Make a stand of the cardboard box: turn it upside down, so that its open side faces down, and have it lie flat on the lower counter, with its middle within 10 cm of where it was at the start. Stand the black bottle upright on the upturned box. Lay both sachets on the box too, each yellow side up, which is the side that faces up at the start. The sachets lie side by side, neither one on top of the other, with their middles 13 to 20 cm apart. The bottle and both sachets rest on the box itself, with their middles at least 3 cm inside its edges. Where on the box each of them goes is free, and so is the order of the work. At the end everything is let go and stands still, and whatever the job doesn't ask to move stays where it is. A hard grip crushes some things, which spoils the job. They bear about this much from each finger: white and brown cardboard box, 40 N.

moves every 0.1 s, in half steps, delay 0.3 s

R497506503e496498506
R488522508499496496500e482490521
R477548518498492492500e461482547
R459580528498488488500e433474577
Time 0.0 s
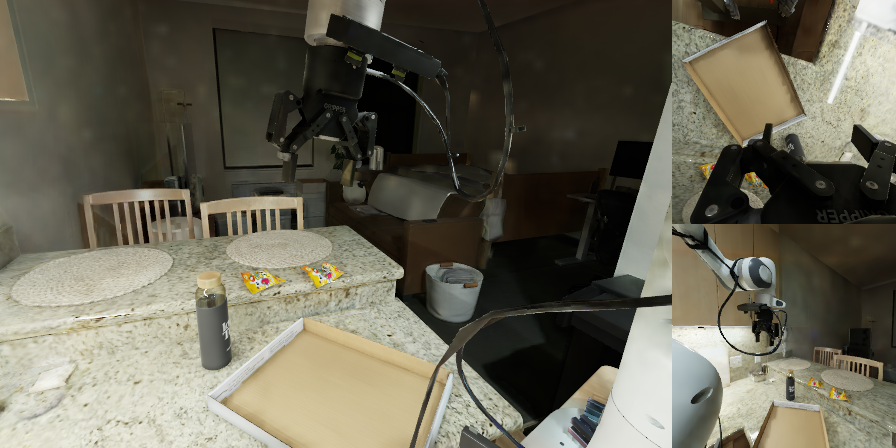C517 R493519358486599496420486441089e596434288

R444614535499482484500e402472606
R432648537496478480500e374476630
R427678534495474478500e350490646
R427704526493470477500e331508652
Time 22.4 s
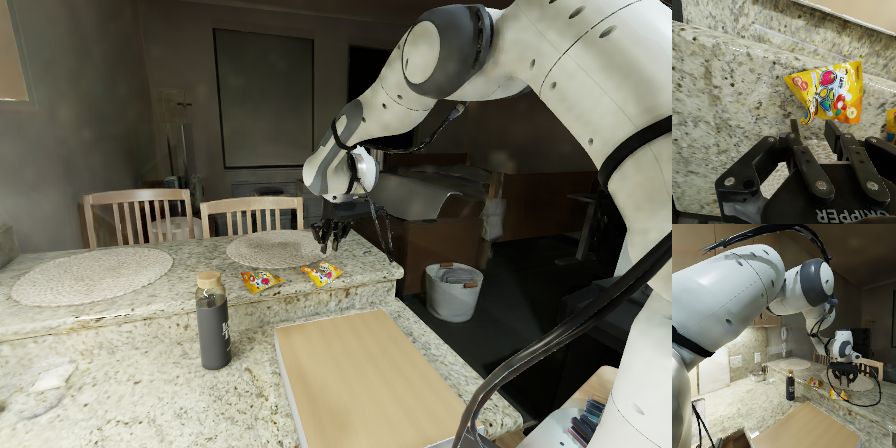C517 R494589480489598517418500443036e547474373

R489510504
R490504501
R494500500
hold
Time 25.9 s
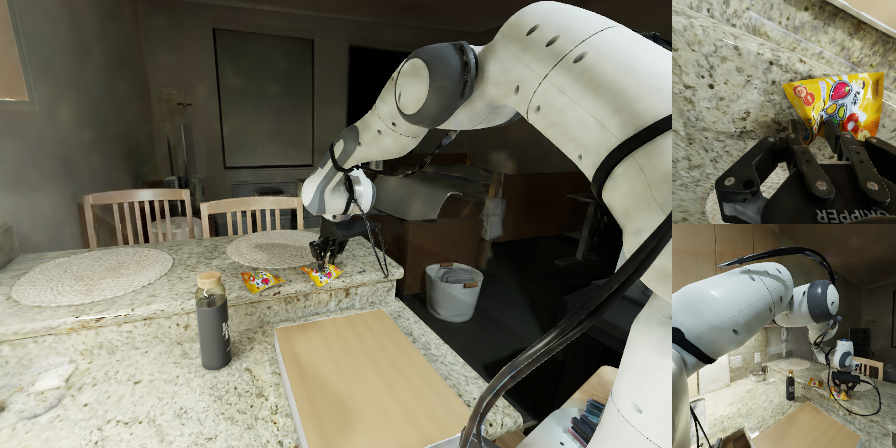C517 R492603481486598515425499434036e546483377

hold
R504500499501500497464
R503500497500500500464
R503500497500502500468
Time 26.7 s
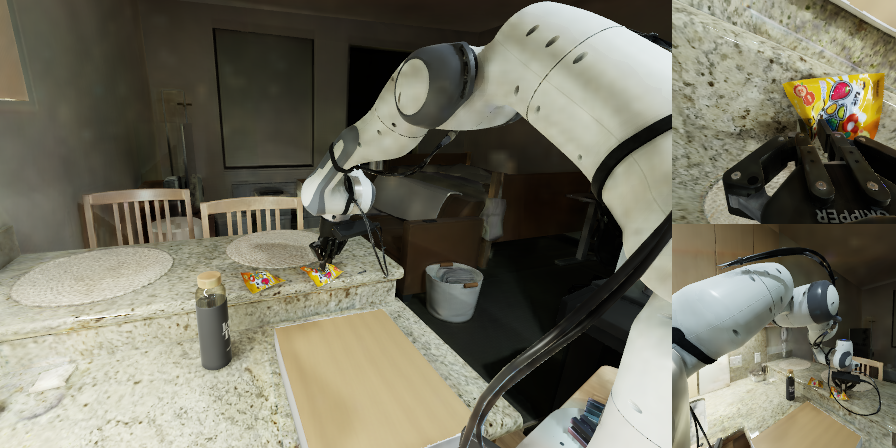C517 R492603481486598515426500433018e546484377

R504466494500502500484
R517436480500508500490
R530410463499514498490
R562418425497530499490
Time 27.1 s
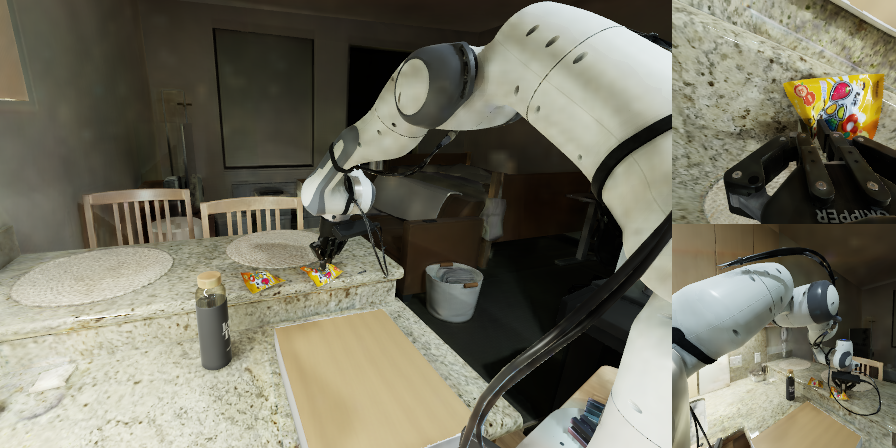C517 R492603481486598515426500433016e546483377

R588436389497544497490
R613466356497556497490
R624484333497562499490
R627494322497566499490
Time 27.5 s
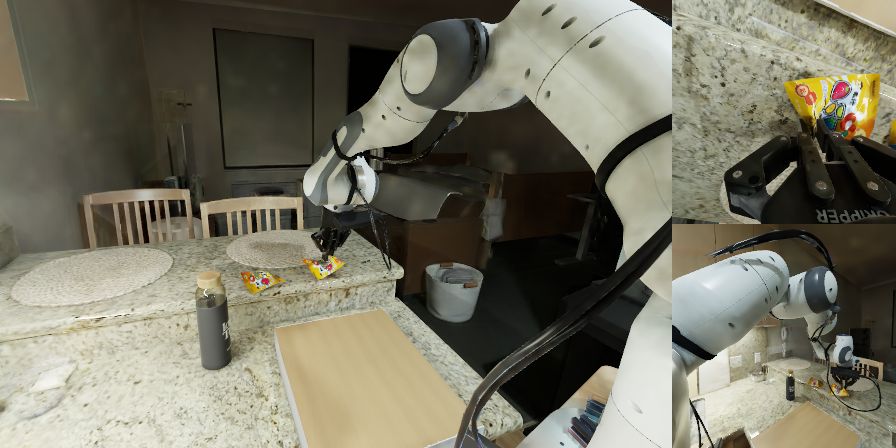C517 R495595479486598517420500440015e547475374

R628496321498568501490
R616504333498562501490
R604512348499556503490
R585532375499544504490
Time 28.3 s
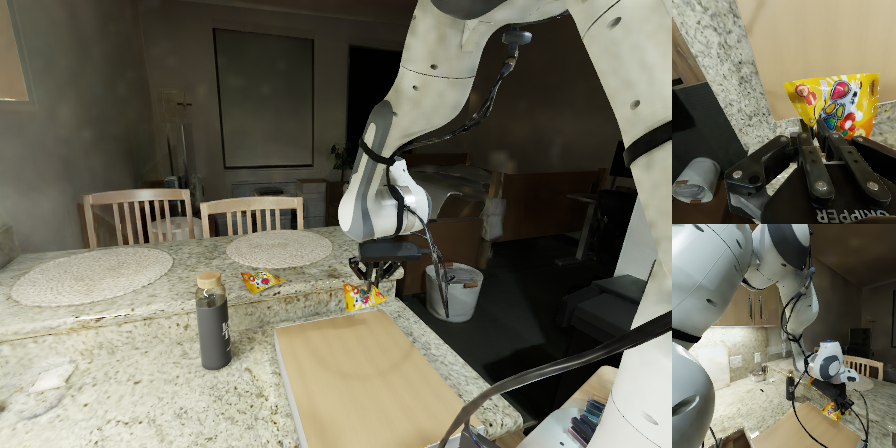C517 R526601440499598521400501491015e548454356

R508574493501506502490
R505560503
R499548509
R494532515
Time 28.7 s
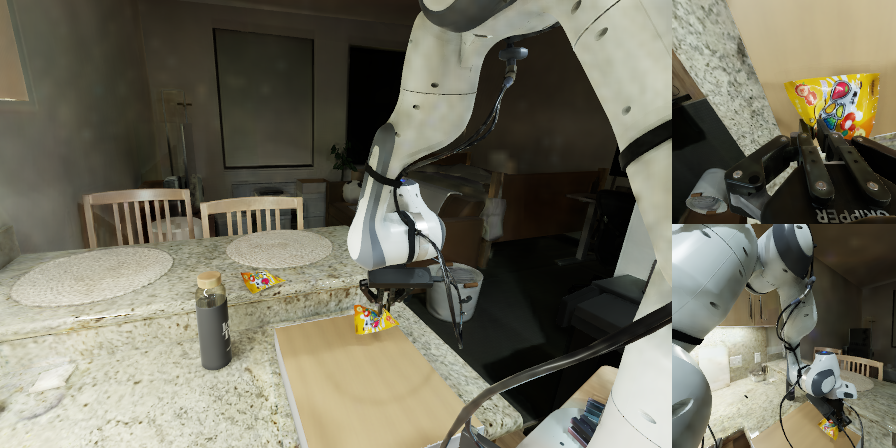C517 R531612431501598521400501497015e547457359

R491522518
R491512518
R493506517
R494506515
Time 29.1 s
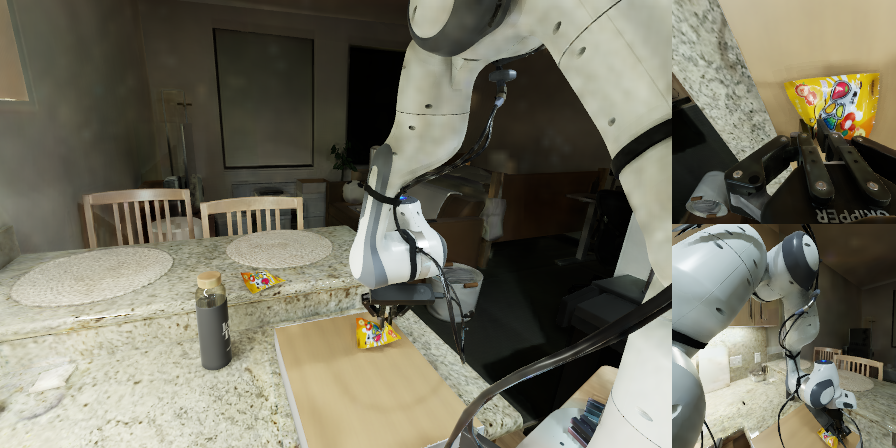C517 R532619430501598521400502497015e546462363

R494506513
R496506512
R496506512
R496506512
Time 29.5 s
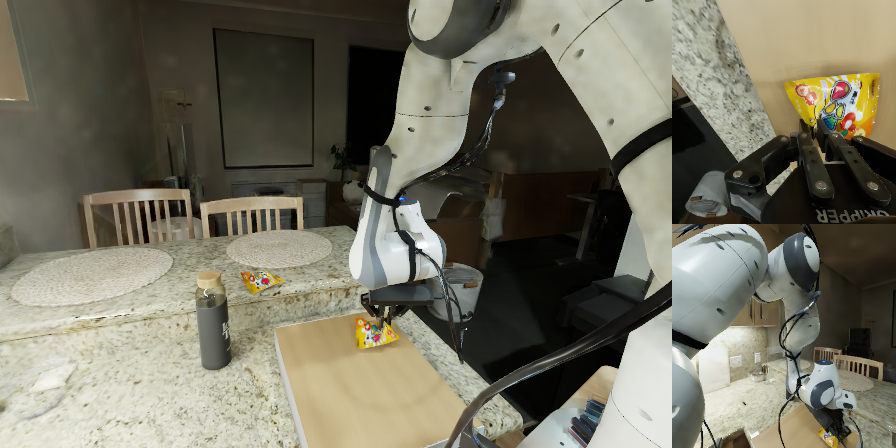C517 R532619431501598521400501498015e546462364

R499506509
R499506504
R502506499
R502504499
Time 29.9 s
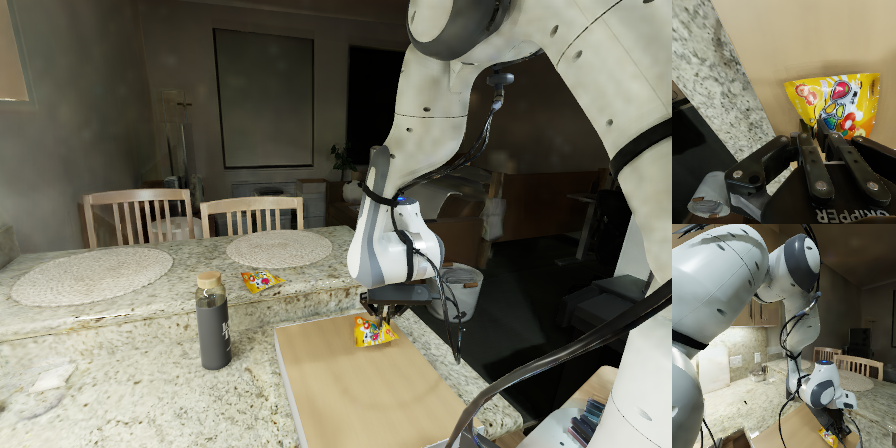C517 R531619432500598521400500500015e546463364

R501504497
R501504497
R503502497
R503502497
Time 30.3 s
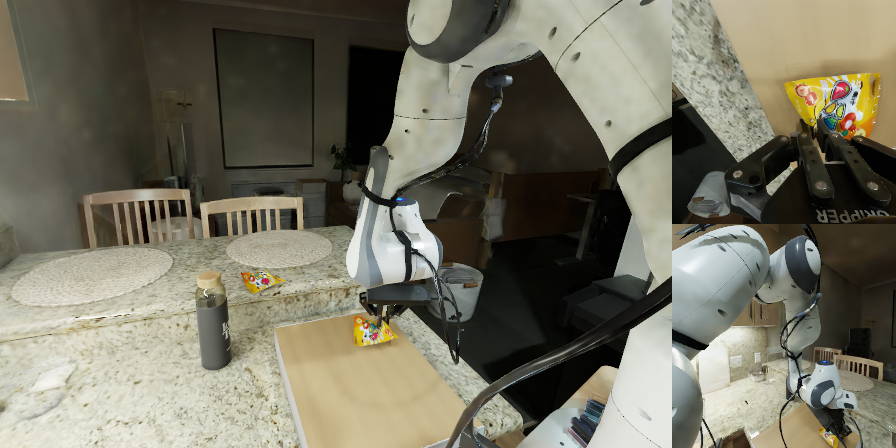C517 R531620433500598521400500500015e545464364

R503502495
R503502495
R503502495
R503502495
R503502495498500501521
R503502495498500501521
R503500495498500501521
R498494501501500502512
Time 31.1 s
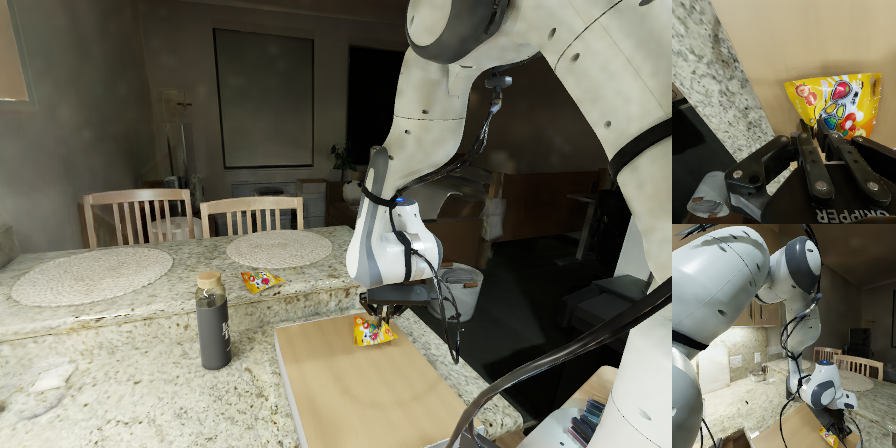C517 R531620433500598521400500499015e545464365

R490464509
R487440513
R463406521501510502516
R440378524499518503516
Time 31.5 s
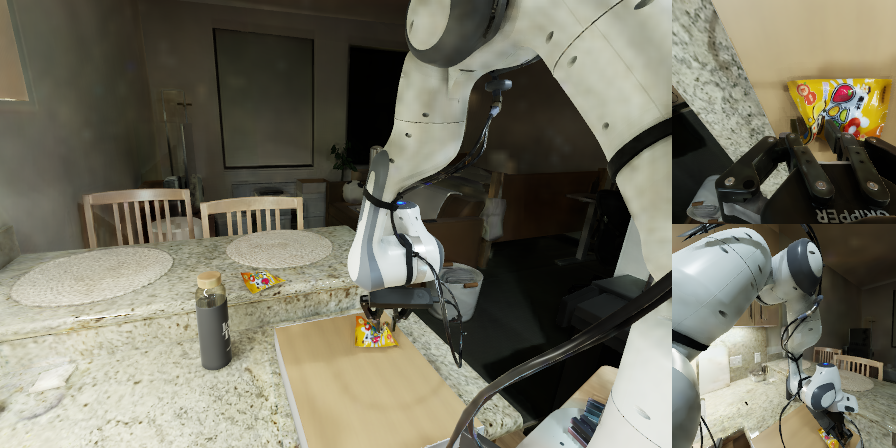C517 R532622431500598519400501499036e546464364

R406372533499528503530
R378376534497534505521
R365398538497538505529
R365418544497542505523
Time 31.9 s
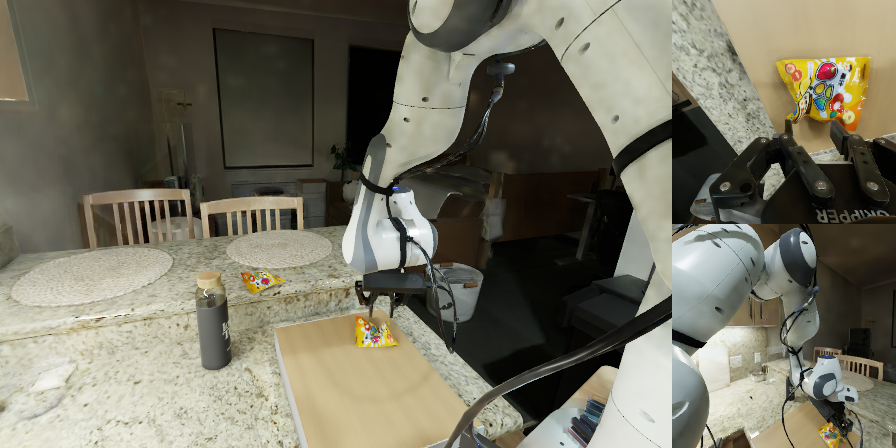C517 R528613436501598519400500503050e544460360

R366440554497544505521
R365456563499544503512
R359476570499544503505
R352492576498544501500
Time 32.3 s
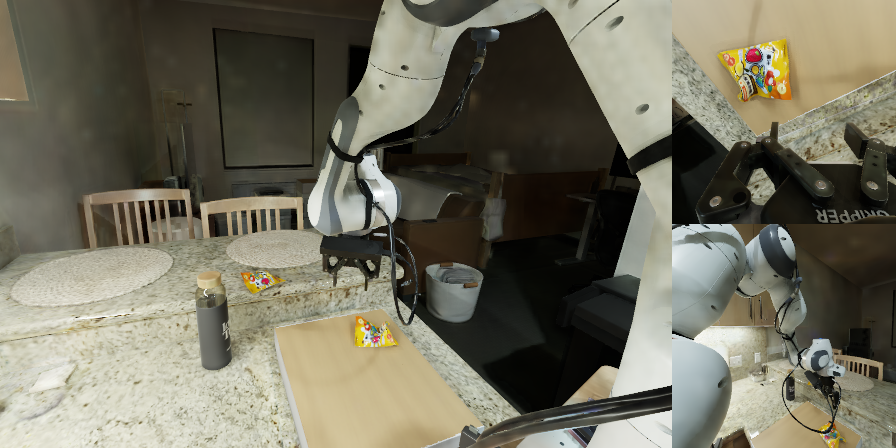C517 R507598440500599516402497520080e538457351

R345504578498544501500
R342510582500544500500
R348512582500540500500
R355512577502538499500
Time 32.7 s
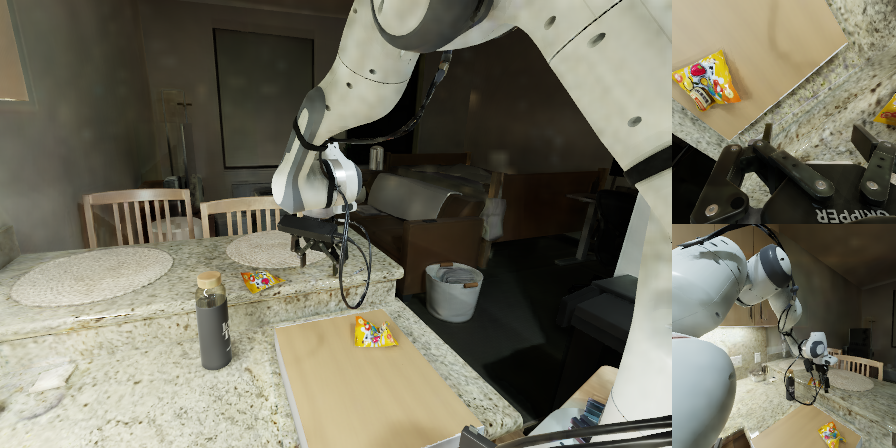C517 R486592447499599512408495539089e531463351

R375512568502532499500
R394510562502528499500
R425510552502522499500
R445506543504518499500
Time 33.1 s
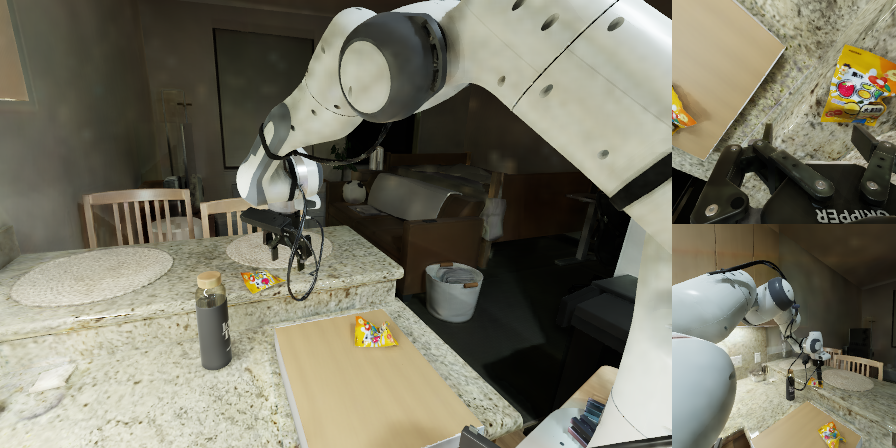C517 R465593456500600509417495555089e524479356

R464504531504512499500
R475500521504510499500
R484498514504508499500
R488496508504506499500
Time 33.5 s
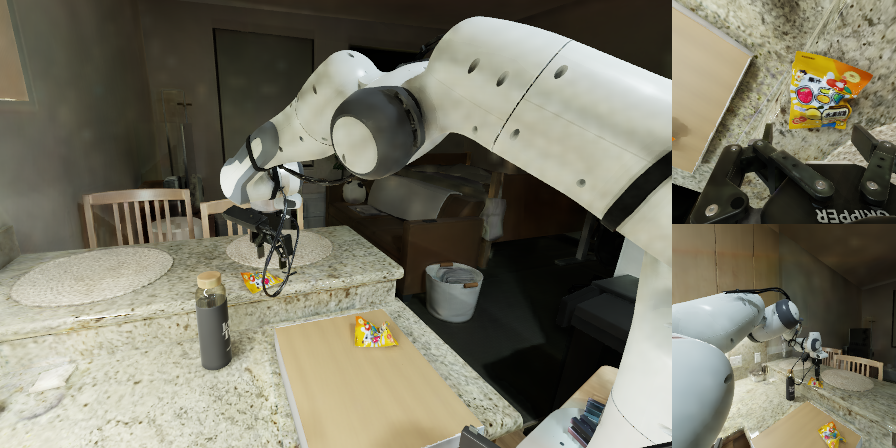C517 R454594462501600508422495563089e522494362

R491494505504506499500
R495494504504506499500
R497494503504504499500
hold
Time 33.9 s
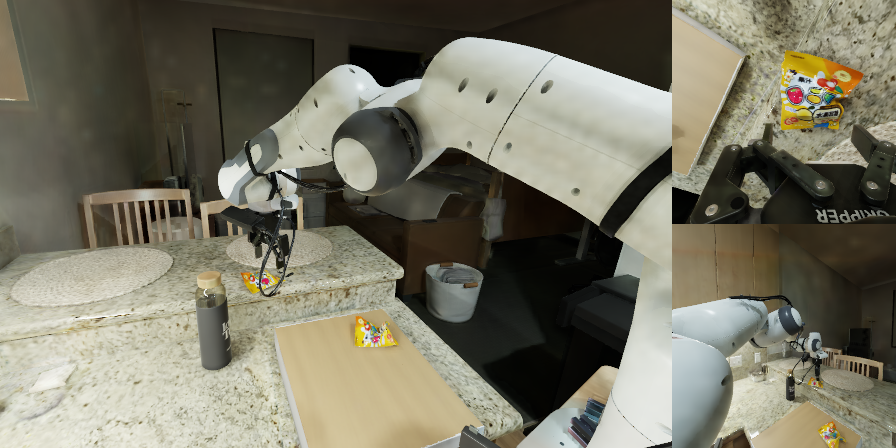C517 R452595463501600509423495564089e522498363

hold
hold
hold
hold
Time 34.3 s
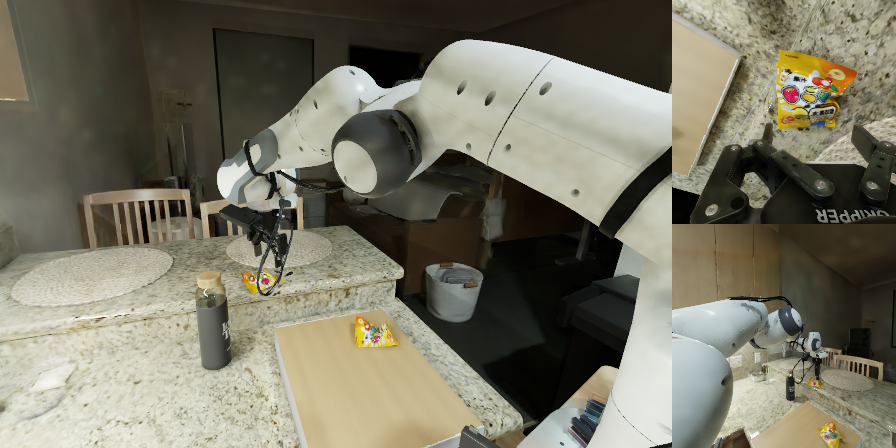C517 R452594464500600510424494565089e522499363

hold
hold
hold
hold
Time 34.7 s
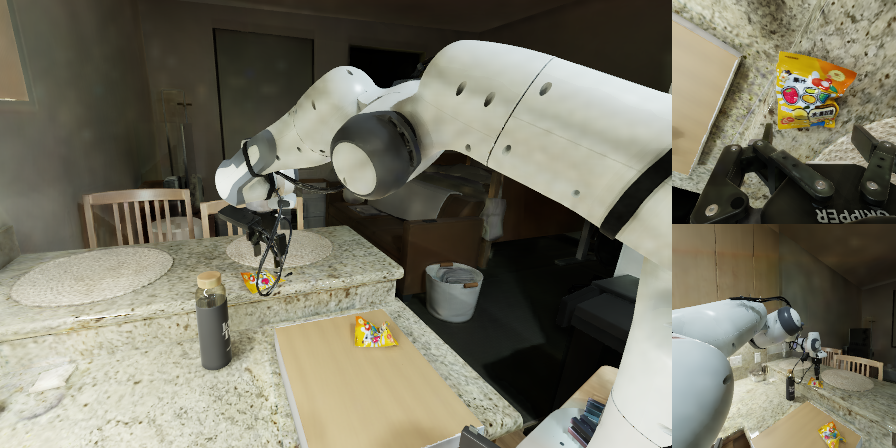C517 R452594463501599510424494565089e521499363

hold
R494506502503498501500
R485510507505496503500
R484518508505496503500
R482524510507494502500
R483528512505496503500
R484530514505496503500
R486532515506496504500
R487534517506498504500
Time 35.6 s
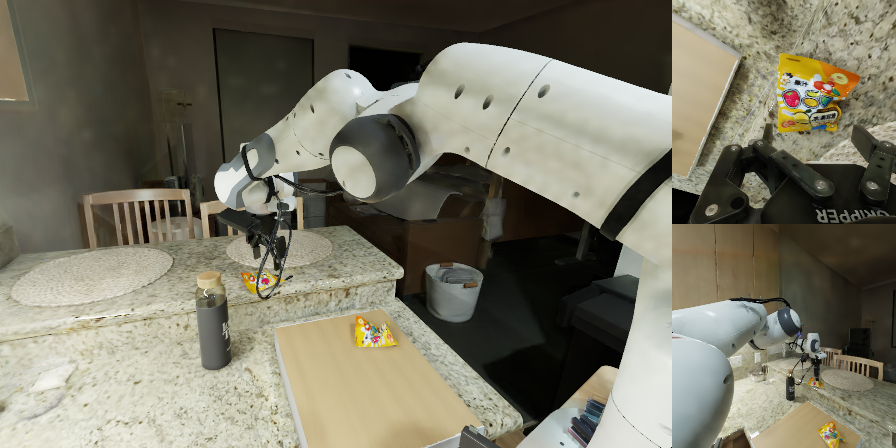C517 R451596463502599511424494564089e521500363

R489534516506498504500
R488534514504498505500
R488532514504498505500
R488530514504498505500
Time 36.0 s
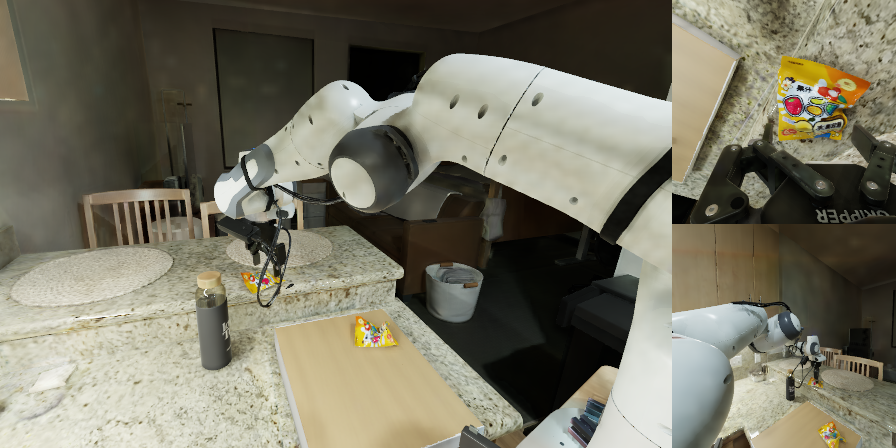C517 R451601462502599511423495564089e521503363

R488524514504500507500
R486520515504500507500
R485512513502500508500
R487508513502500506500
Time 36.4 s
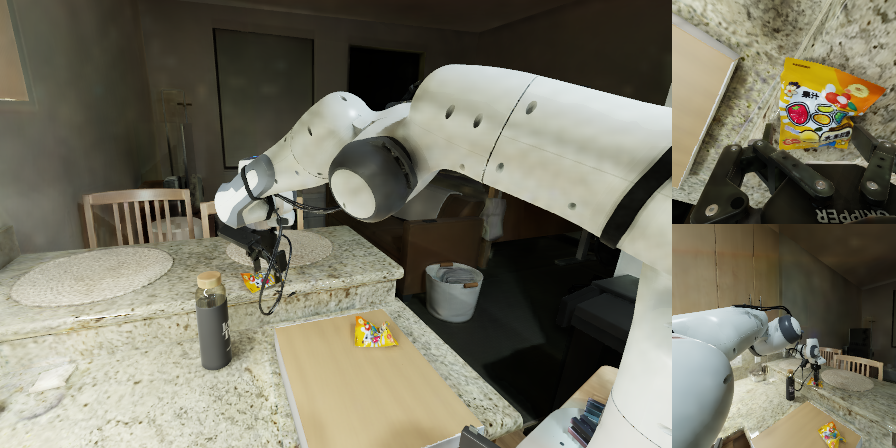C517 R451606462503599512423495563089e520506363

R487506513502500506500
R489506510502500506500
R489506510502500506500
R489504510502500506500
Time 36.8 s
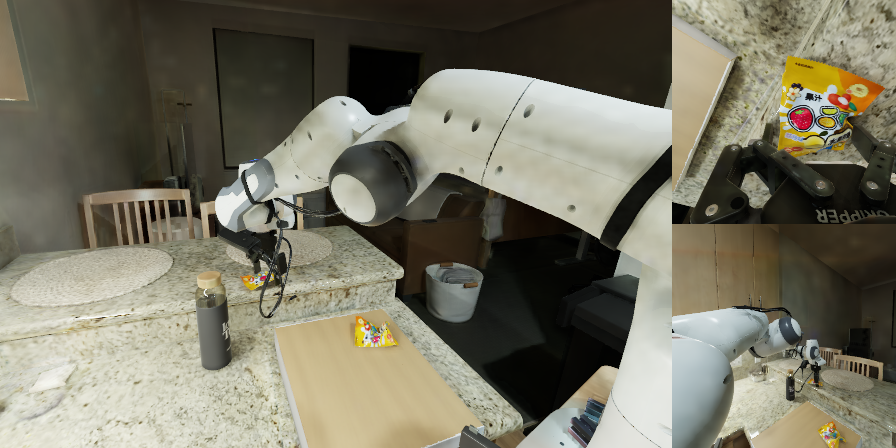C517 R451607463503599512423494563089e520508363

R489502510502500506500
R492502509
R496500506
hold
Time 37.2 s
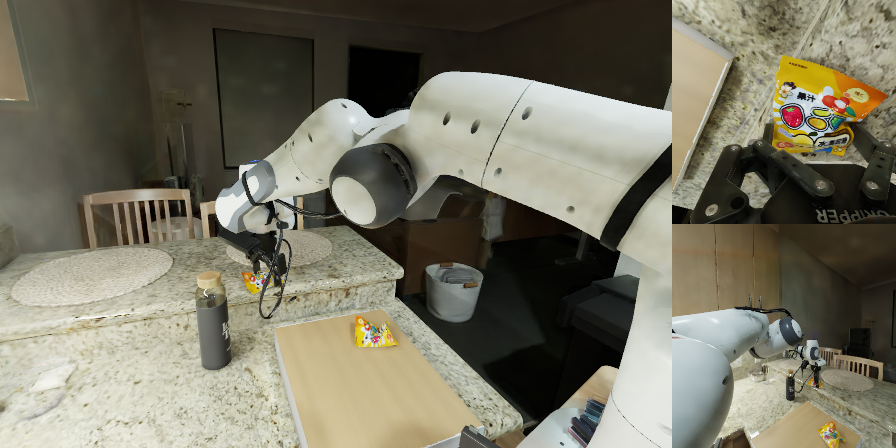C517 R451608463502599513423493563089e521508364

hold
hold
hold
hold
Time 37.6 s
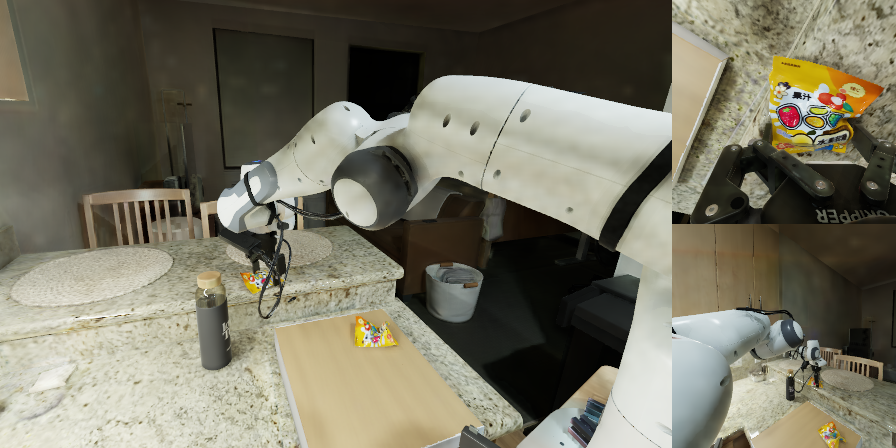C517 R450608464500599513423491563089e521509364

hold
R502500499499500498460
R502498499499500498460
R502498499500500500460
R503504497499500498460
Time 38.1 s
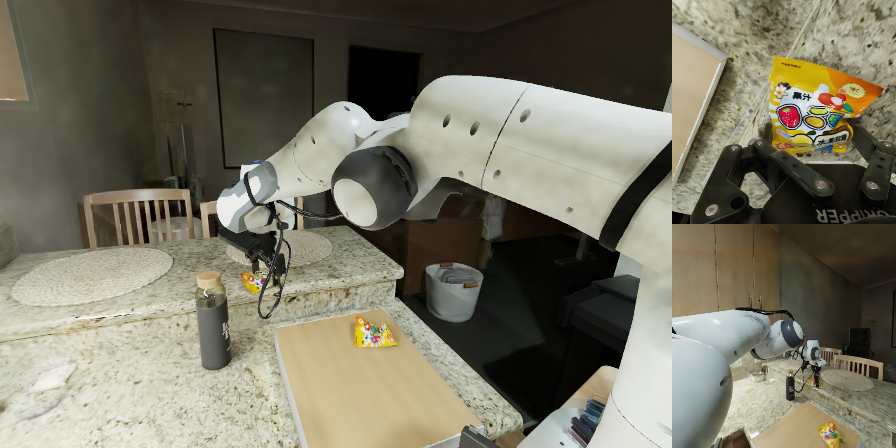C517 R450608464500599513423491563087e521509364

R503502497500500500460
R503502497500500500460
R503502497
R503502497
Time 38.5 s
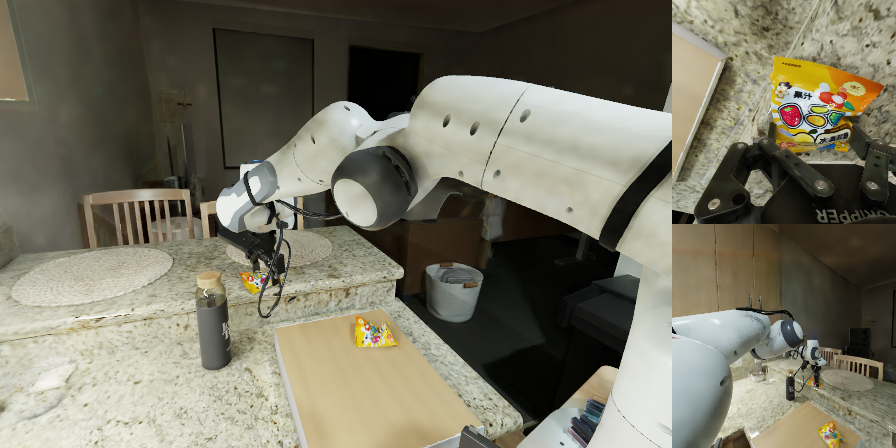C517 R449608464500599514423491563081e521509364

R503502497
R503502497
R503502497
R503502497
R503502497
R503502497
R503502497
R503502497
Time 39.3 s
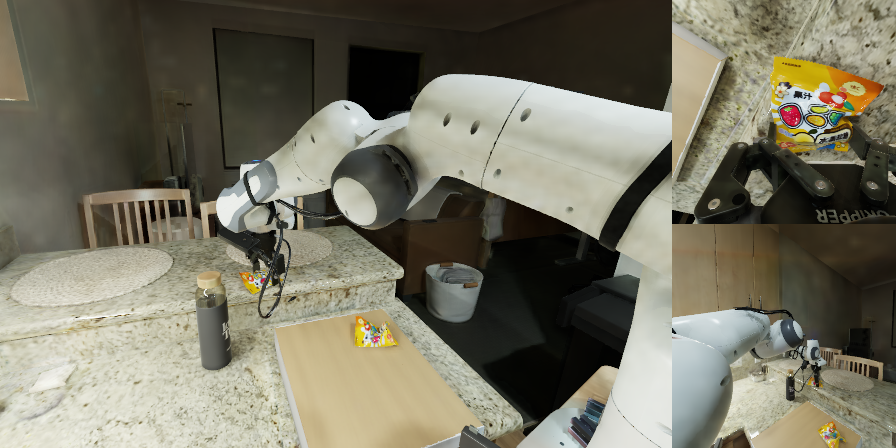C517 R449608464500599514423491563081e521509364

R503502497
R503486497
R505470496
R515440482497496499490
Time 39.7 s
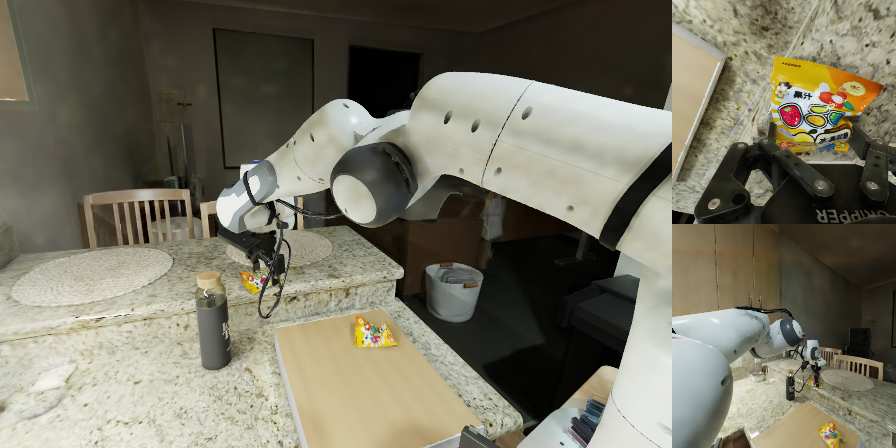C517 R449607464499599514423491563080e521508364

R524410469497490499490
R546410441498478501490
R546426441498480501490
R574450410497472499490
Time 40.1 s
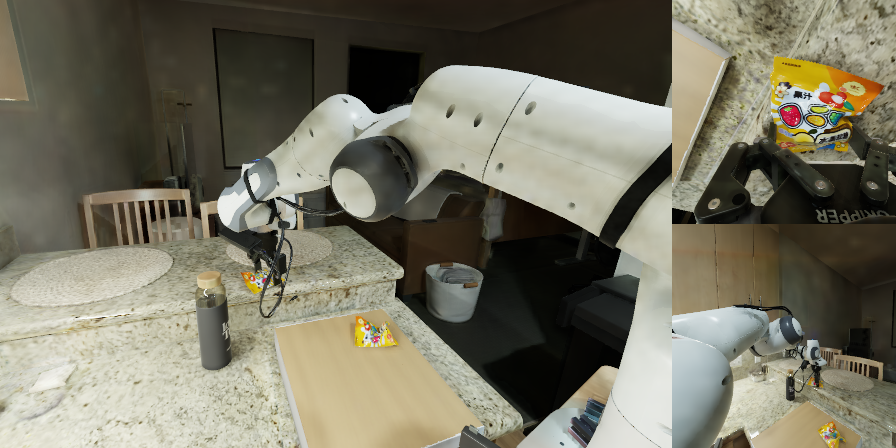C517 R451606464500599514423491563080e521504363

R607482383497464497490
R625494362497456497490
R652514341492454494490
R685544321488456489490
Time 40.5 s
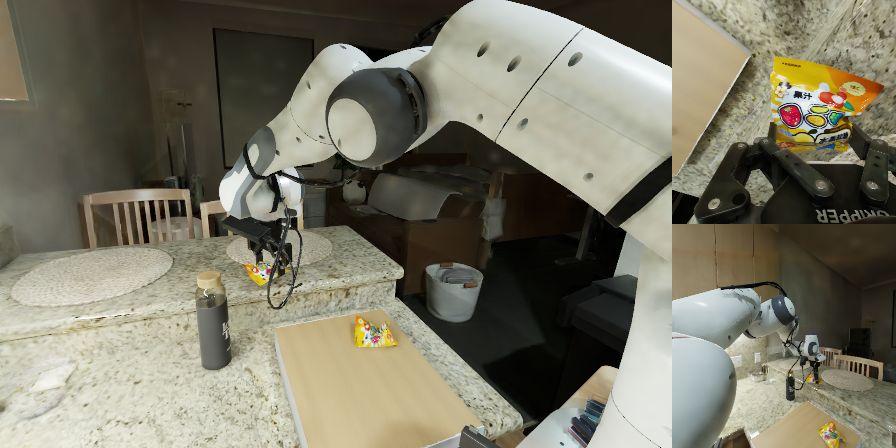C517 R454597458497599516416489553080e520487357

R699580323484462484490
R697600332484468484490
R662604367490476489490
R602578420497480499490
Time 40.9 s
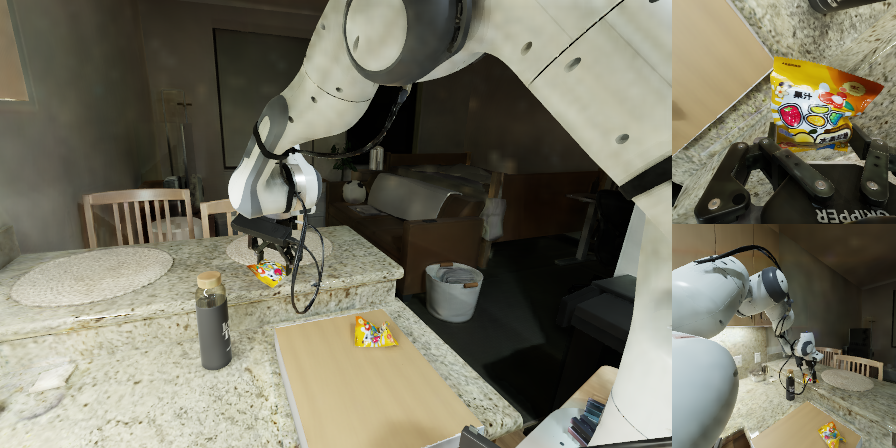C517 R462592443490598518406484530080e525469349

R549560469501488504490
R518556503502496508490
R499552528502500508490
R491554543504504507490
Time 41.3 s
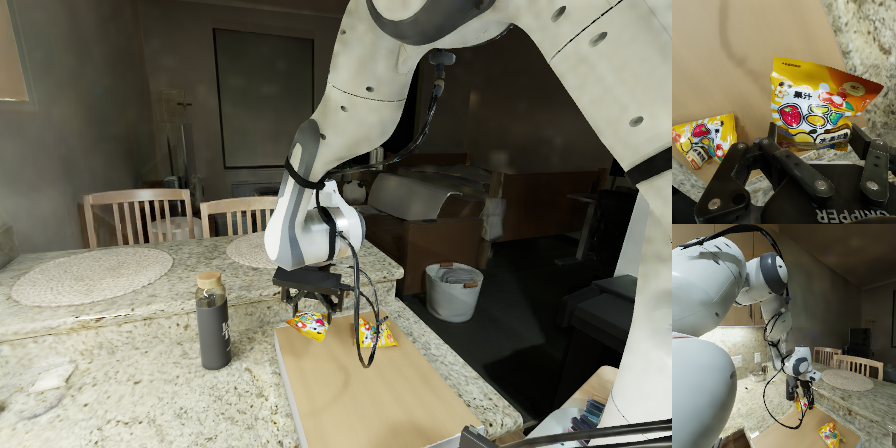C517 R488613418497599510402495517080e529462348

R485548551504504507490
R480540555504506507490
R475526559504506507490
R472516562504506507490
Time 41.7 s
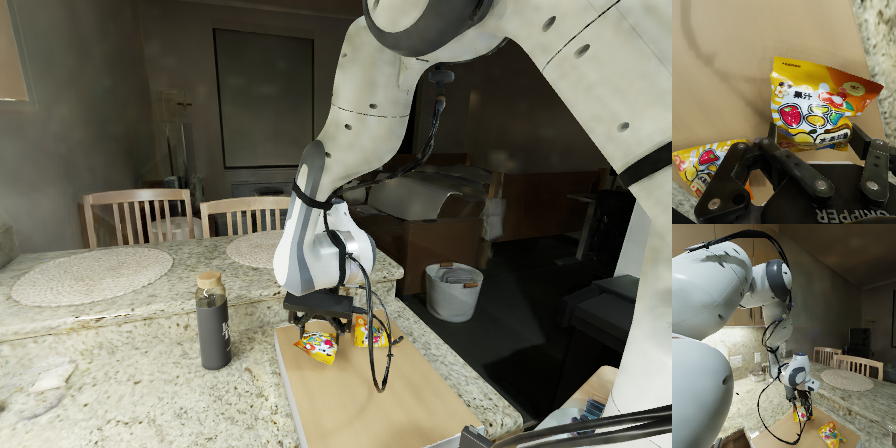C517 R492621413496599510401495514080e529465351

R470506562504506507490
R472502562502506508490
R474498561502506508490
R476498561502506508490
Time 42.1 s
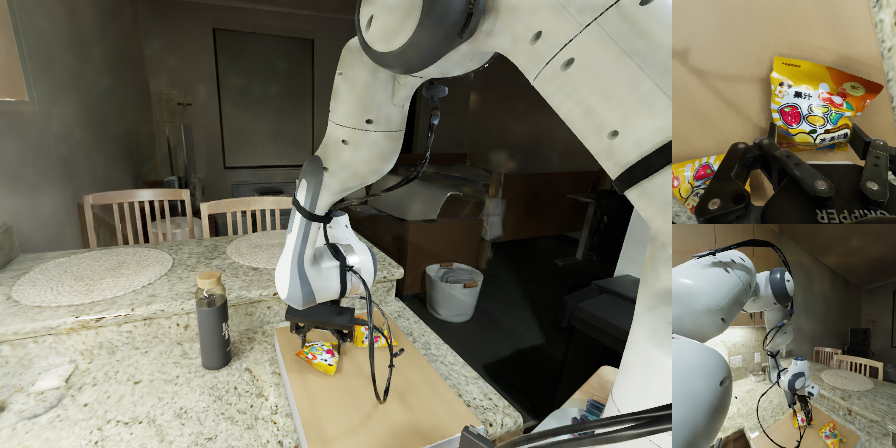C517 R492626412497599510401495514080e528469353

R476496561504506507490
R475498559504506507490
R473496553504504507490
R473494545504502505490
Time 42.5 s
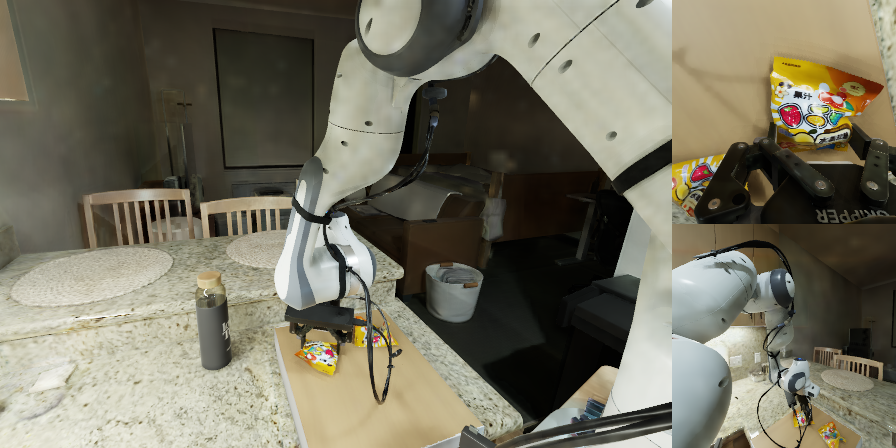C517 R492627413496599510401495514080e528470354

R475492532
R481494519
R487494506
R495494497
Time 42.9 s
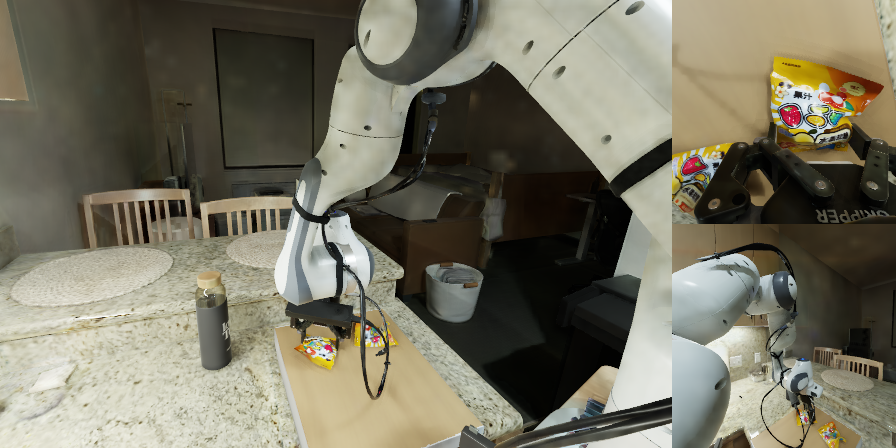C517 R490627419494599512402492516080e528471356

R500494494
R502496493
R502496493
R503494495
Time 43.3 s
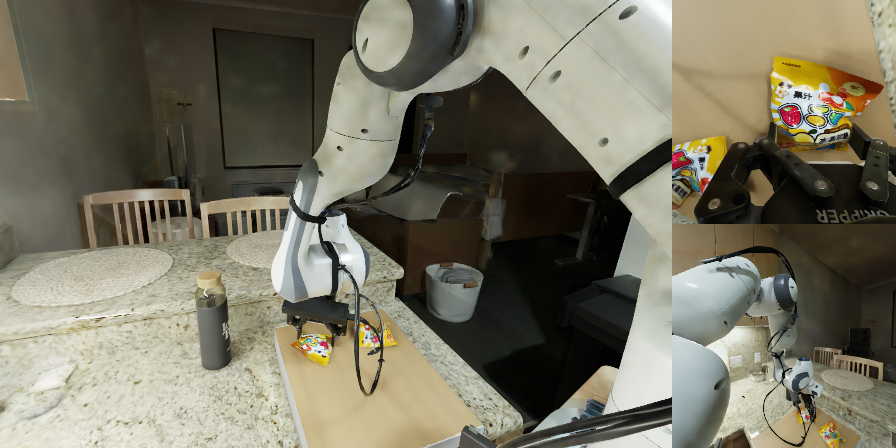C517 R489627421493599512402491516080e527473356

R503494495
R501494496
R503494497
R503494497
R504494499
R506494498
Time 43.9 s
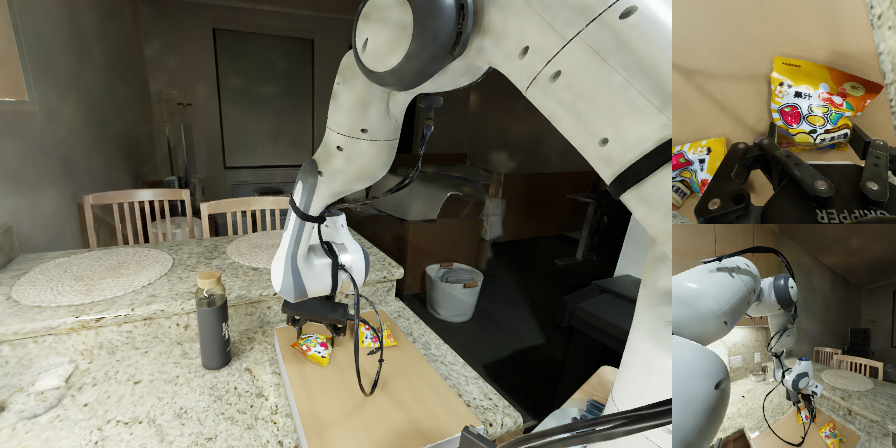C517 R488627420493599512402492516080e527473356

R506496498
R506498498
R506500498
hold
